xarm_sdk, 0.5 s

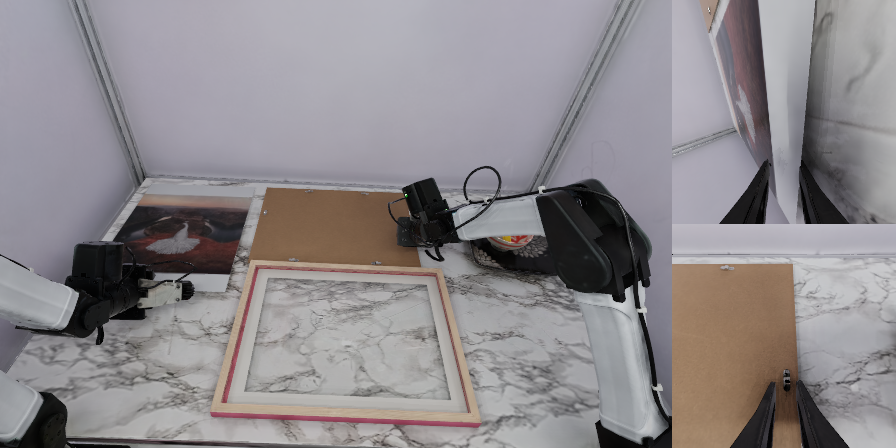R 519 -180 31, 71 1 -71, 1 -100 0, 21. L 334 392 26, 78 1 -63, -63 -1 -78, 30. Camera -167 24 640, 76 -2 -65, 1 -100 4
right.set_servo_cartesian([518.5, -179.6, 30.9, -179.7, -44.9, 0.3])
right.set_gripper_position(196)
left.set_servo_cartesian([334.3, 392.2, 25.9, -129.2, 0.0, -89.0])
left.set_gripper_position(278)

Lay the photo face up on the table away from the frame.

right.set_servo_cartesian([518.6, -179.6, 31.0, -179.7, -45.0, 0.3])
right.set_gripper_position(195)
left.set_servo_cartesian([295.0, 389.8, 32.4, -130.5, -0.4, -88.8])
left.set_gripper_position(290)
